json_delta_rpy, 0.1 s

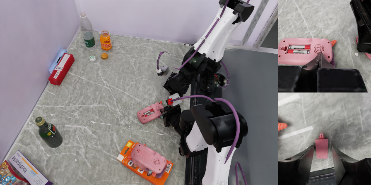R 147 -153 17, 36 -12 -92, -31 -95 1, 41. L 203 -43 39, 63 -75 -21, -76 -65 2, 0. Camera 216 461 850, 10 -58 -81, -98 -19 1

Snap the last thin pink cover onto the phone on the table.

{"right": {"position": {"x": 0.5, "y": -0.3, "z": 0.3}, "grip": 0.48}}
